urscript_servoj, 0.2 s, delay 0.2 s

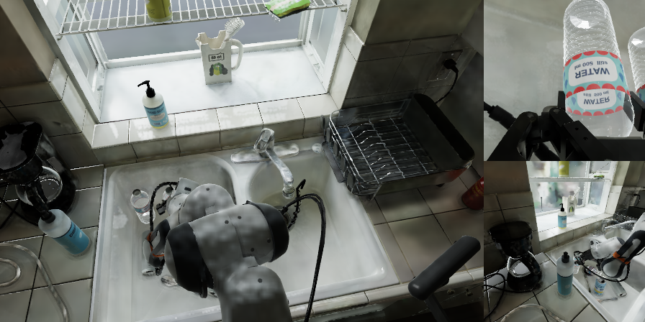R joints 2 41 16 -124 3 207 -20, 665 220 -107, 62 29 -72, -43 90 -1, 61. Camera 61 36 885, 59 -7 -80, -13 -99 -1
servoj([0.0413, 0.7242, 0.2800, -2.1556, 0.0574, 3.6169, -0.3439])
rq_move(76)

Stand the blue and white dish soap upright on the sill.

servoj([0.0456, 0.7440, 0.2747, -2.1325, 0.0439, 3.6157, -0.3484])
rq_move(1)
